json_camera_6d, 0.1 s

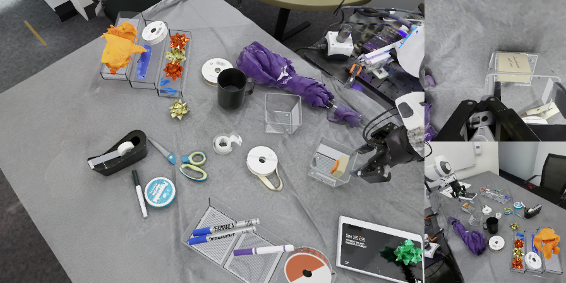R 350 49 732, -31 33 89, -43 79 -44, 63. Camera 777, 0 -46 -89
{"arm": {"position": [0.350, 0.049, 0.732], "rotation": [0.850, 0.517, 0.101, -0.430, 0.791, -0.435], "gripper": 0.063}}

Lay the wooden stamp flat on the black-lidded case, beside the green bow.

{"arm": {"position": [0.343, 0.053, 0.743], "rotation": [0.835, 0.538, 0.116, -0.453, 0.792, -0.410], "gripper": 0.062}}
